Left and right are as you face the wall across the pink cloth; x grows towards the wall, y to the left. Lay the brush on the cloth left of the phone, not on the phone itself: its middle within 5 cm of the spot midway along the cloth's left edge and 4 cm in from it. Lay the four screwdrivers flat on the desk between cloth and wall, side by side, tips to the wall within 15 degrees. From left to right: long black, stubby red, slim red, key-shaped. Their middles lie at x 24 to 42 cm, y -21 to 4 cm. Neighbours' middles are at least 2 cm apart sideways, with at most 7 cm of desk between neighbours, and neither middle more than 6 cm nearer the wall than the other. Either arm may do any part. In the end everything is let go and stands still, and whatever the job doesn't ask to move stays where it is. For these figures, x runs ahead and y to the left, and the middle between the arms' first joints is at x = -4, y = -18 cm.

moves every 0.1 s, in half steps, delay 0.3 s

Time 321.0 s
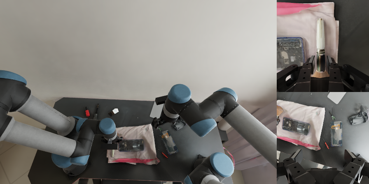C555 R536689330498600500595502530085 L464757326500600500400500498031

L446426562500502498500
L427452583500504498500
L410482597500506500500
L408490597500506500500
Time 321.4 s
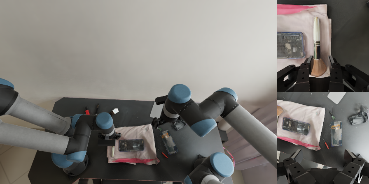C555 R536689330498600500595502530085 L459743331500600500400500498031

L407498599500506500500
L409498599500506498500
L415498592
L422498586500504500500
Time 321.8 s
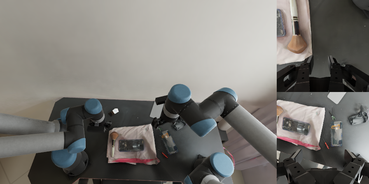C555 R536689330498600500595502530085 L442741349500600500400500502031

L444496562
L462498545
L483498521
L493498513
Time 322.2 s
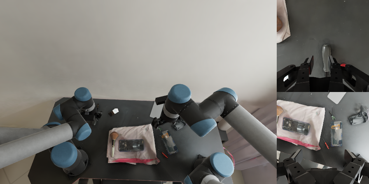C555 R536689330498600500595502530085 L427741364499600500400500504031

L501496504
L502496502
hold
hold
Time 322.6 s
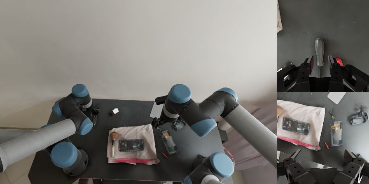C555 R536689330498600500595502530085 L425741367500600500400500504031

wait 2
L502518500500498500515
L504538501500496500515
L504568499500494500514
L505584497500492500500
L503580497498494500500
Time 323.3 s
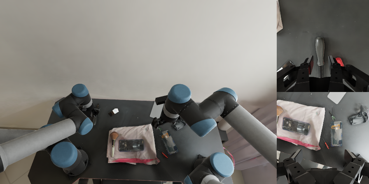C555 R536689330498600500595502530085 L426744367500600500400500503044

L500564498
L498540498
L497530497
L498514498
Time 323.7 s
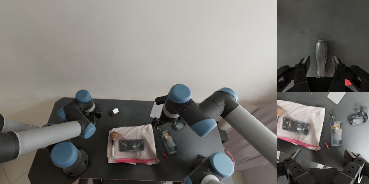C555 R536689330498600500595502530085 L427757367500600500400500500046

L498508498
hold
hold
hold
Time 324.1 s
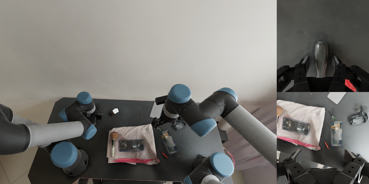C555 R536689330498600500595502530085 L426760367500600500400500500046

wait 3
L500500500500500500460
L500498500500500500460
L500498500500500500460
L500498500500500500470
L500474500502500500475
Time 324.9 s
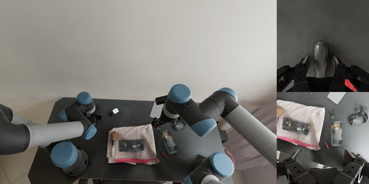C555 R536689330498600500595502530085 L426761367500600500400500500029

L500450500502500500475
L502436502502500500475
L502442502
L502464502
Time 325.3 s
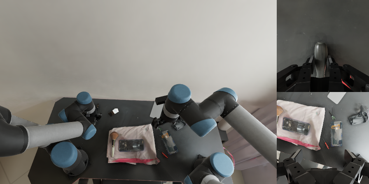C555 R536689330498600500595502530085 L426757366500600500400500500025

L502482502
hold
hold
hold
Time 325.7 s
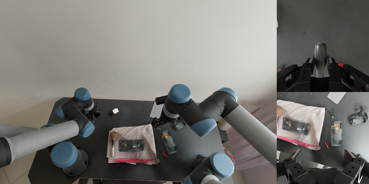C555 R536689330498600500595502530085 L426750366500600500400500500025

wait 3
L520500502
L540500504
L576500506
L598500509500502500490
L622502512500504500490
L628502513500506500490
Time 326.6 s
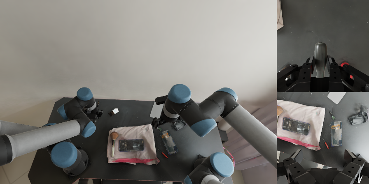C555 R536689330498600500595502530085 L433749367500600500400500500025

L632502514
L630502513500504500490
L618520513
L606536510
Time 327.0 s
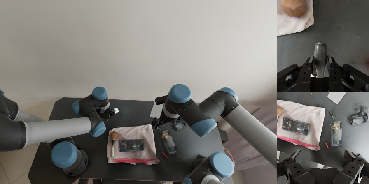C555 R536689330498600500595502530085 L455749369500600500400500502025

L564548505
L532548503
L504540501
L502530500
